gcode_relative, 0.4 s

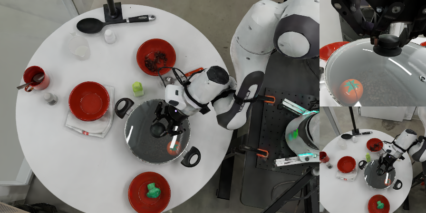R 521 66 163, 45 44 -78, 70 -71 0, 45. Camera 500 254 1437, 3 -21 -98, -98 -18 1

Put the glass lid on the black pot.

G91 G1 X-0.1 Y-0.1 Z-3.0 A0.0 B0.0 C0.0 S11.1
